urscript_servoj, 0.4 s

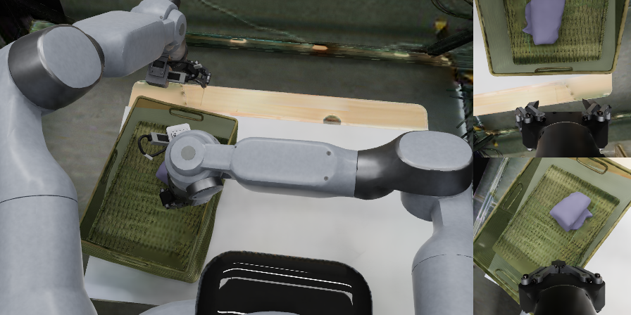R joints 11 87 -66 88 146 -27 66, 380 179 134, 11 18 -98, 45 -89 -12, 0. L joints 143 73 -59 -52 32 -38 5, 690 215 138, 25 -4 -97, 14 99 -1, 90. Camera 4 19 1130, 45 5 -89, 11 -99 0
servoj([0.1904, 1.5115, -1.1580, 1.5379, 2.5541, -0.4640, 1.1443]) # right
rq_move(255) # right
servoj([2.4877, 1.2778, -1.0261, -0.9086, 0.5582, -0.6701, 0.0789]) # left
rq_move(0) # left

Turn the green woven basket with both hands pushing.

servoj([0.1330, 1.4905, -1.2057, 1.5165, 2.4584, -0.4622, 1.0650]) # right
servoj([2.5621, 1.2813, -1.0195, -0.9021, 0.5690, -0.5961, 0.0748]) # left
